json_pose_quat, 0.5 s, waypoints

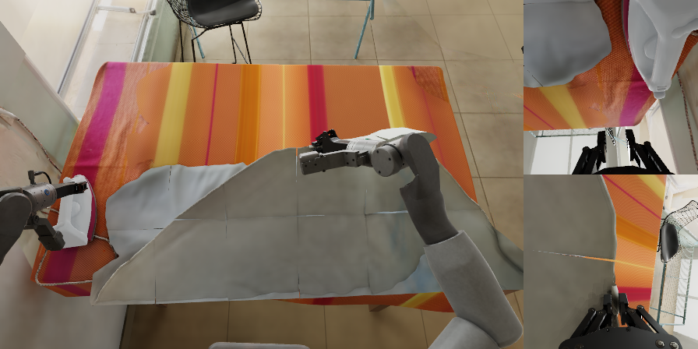R 623 -167 244, 53 50 -68, 70 19 69, 9. L 539 457 185, 59 1 -81, -4 100 -1, 24. Camera 130 -58 1013, 47 3 -88, 2 -100 -3
{"right": {"position": [0.623, -0.167, 0.244], "rotation": [0.092, 0.503, 0.766, 0.388], "gripper": 0.009}, "left": {"position": [0.539, 0.457, 0.185], "rotation": [0.308, -0.023, 0.951, 0.000], "gripper": 0.024}}

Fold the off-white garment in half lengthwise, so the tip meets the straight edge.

{"right": {"position": [0.683, -0.167, 0.110], "rotation": [0.055, 0.515, 0.764, 0.386], "gripper": 0.000}, "left": {"position": [0.539, 0.457, 0.186], "gripper": 0.026}}
